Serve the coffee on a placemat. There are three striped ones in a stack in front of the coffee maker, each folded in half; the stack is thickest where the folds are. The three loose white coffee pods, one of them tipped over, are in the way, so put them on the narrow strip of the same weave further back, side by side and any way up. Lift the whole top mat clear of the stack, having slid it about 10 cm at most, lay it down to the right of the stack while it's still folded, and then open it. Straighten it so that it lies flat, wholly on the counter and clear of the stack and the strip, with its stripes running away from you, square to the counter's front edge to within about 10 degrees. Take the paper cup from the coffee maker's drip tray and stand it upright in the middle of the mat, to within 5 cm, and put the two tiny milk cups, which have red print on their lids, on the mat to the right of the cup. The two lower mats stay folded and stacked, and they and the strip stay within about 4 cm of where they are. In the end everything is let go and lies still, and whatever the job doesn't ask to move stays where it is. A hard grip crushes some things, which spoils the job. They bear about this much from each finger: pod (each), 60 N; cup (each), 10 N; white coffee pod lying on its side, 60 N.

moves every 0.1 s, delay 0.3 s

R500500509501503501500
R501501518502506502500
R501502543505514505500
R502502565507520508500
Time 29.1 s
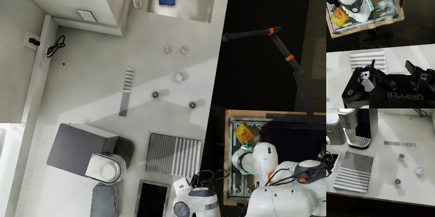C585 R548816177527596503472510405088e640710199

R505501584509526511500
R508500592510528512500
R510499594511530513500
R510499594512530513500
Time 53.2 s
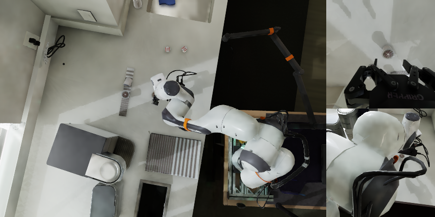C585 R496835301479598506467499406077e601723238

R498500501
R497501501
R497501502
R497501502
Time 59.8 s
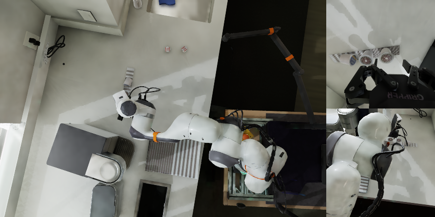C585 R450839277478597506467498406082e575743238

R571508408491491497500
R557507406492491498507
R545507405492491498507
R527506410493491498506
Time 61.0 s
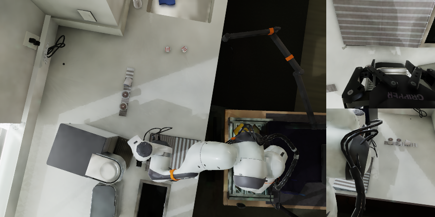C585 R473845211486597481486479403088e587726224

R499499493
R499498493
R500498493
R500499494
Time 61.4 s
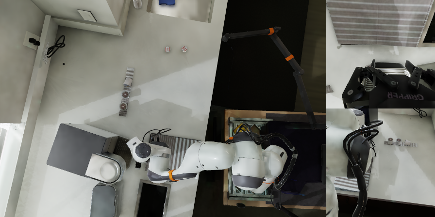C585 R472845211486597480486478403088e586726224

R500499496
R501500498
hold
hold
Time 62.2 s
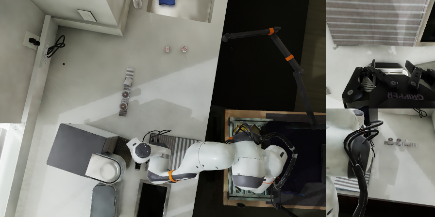C585 R472845209486597478485476404088e586727224

hold
R505506499500499500495
R509512499500499500495
R516518498500499500495
R521521497
R525516496
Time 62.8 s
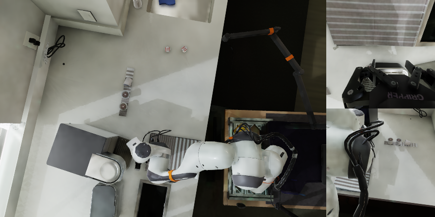C585 R472846209486597478485476404083e585727224

R528509496
R533502495
R538496494
R542493494503499501500
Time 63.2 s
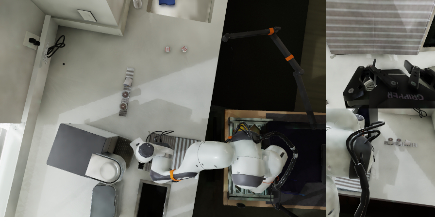C585 R477852207487596477484475405083e586726225

R545492494504499501500
R541493496504499501500
R535494499504499501500
R526487502504499501500
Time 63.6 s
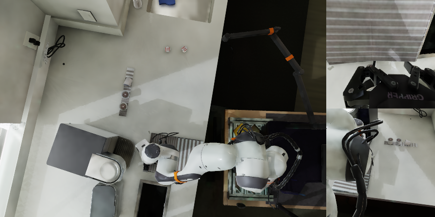C585 R485852204487596475484473405083e590723223

R519478504504499501500
R514460503511497502500
R514445500518495502500
R516450495530492501500
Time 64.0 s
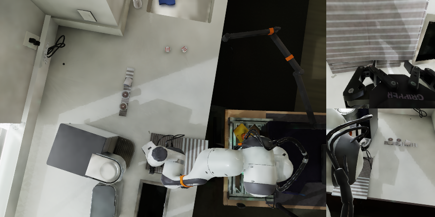C585 R491850202487596476484474405083e596719218

R517463495530494501500
R517475491535493502500
R515486496529495502500
R516488495536494503500
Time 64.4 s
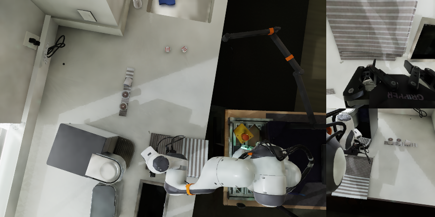C585 R491838200485599494492492401083e602715211

R517486492544492504500
R524482485552490505500
R528478476555489507500
R542477469551489508493
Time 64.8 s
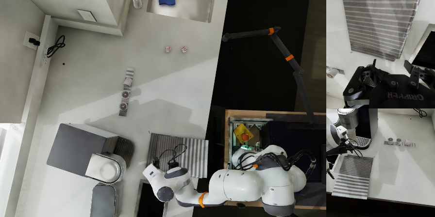C585 R495836197482595525500526403083e606713204

R554481466546489508493
R568487471536491507494
R576491477528493506500
R581492484519495505492
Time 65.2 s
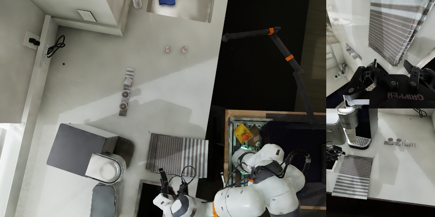C585 R508831188473569567509571430075e607714197

R583490490514496505492
R587487494509498505492
R589484496507498506500
R583486499506499507493
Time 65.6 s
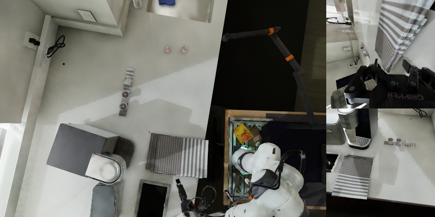C585 R533833179467553578512585448068e613713191

R575490500505498508493
R554502503503499507495
R537513505502499506500
R518517506501500505500
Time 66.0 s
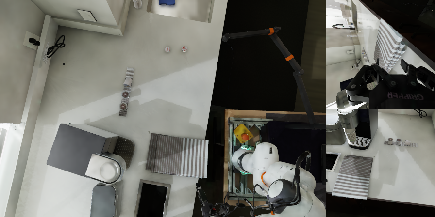C585 R560833175467549580512587452060e628711187

R509518506500501503500
R502514503
R498508502e475500500
R496503501
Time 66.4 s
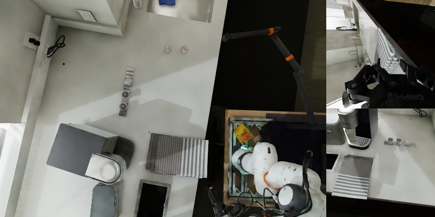C585 R570837176464547581509588453061e634711186

R495499501
R495497500
R495496499502499503500
R496496498
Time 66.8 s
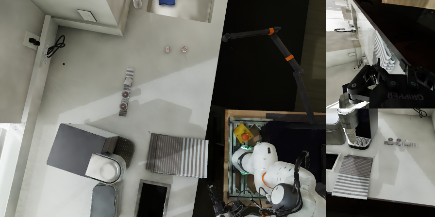C585 R571840177465548581510587452061e629711186

R498498498e498500499
R499500498e500500499
R499500500
hold
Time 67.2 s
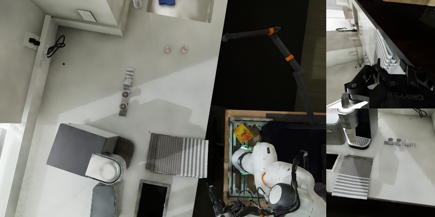C585 R570839177463546581508588454061e627712186

hold
hold
hold
hold
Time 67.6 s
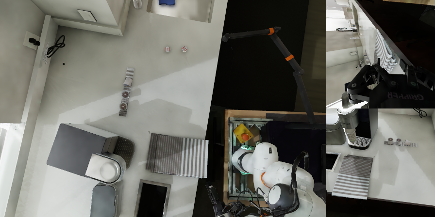C585 R569839177464545581507588454061e627712186

hold
hold
R499501501501504499500
R499502502503508498500
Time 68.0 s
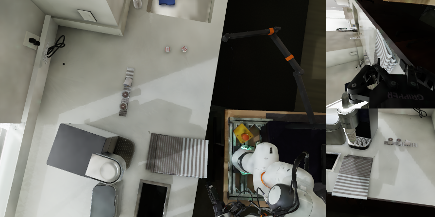C585 R569839177463545581508589454061e626712185

R497506503507517497486
R497513503510525495486
R498521502510528493488
R499528501509528491500
